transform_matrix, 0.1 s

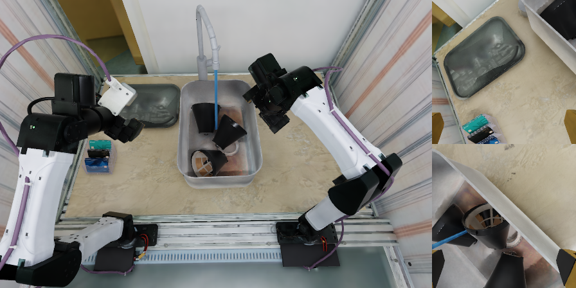R 324 -149 269, 43 2 -90, -70 -63 -35, 92. L 271 260 339, 68 -10 -72, -48 -82 -33, 91. Camera -119 0 849, 49 0 -87, -1 -100 -1
right matrix: 0.574 -0.696 0.431 0.324 -0.779 -0.627 0.024 -0.149 0.253 -0.349 -0.902 0.269; gripper: 0.092
left matrix: 0.555 -0.475 0.683 0.271 -0.570 -0.815 -0.104 0.260 0.606 -0.331 -0.723 0.339; gripper: 0.091

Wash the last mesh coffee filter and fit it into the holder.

right matrix: 0.566 -0.692 0.448 0.325 -0.783 -0.622 0.030 -0.148 0.258 -0.368 -0.893 0.273; gripper: 0.093
left gripper: 0.093
